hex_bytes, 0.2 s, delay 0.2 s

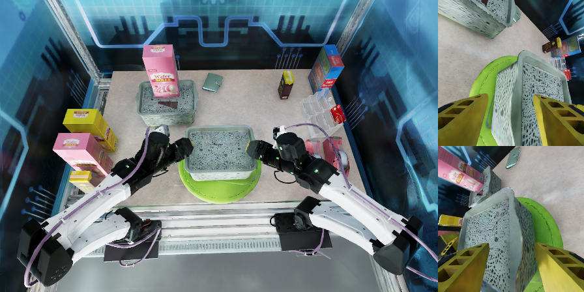R 145 751 402, -53 59 61, 76 65 5, 60. L -110 757 409, 42 60 68, 77 -63 8, 61. Camera 931, 2 87 48, 100 -2 0

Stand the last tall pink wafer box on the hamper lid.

7FB8017FE8008008005708AD7CC73F93D88275C4E2
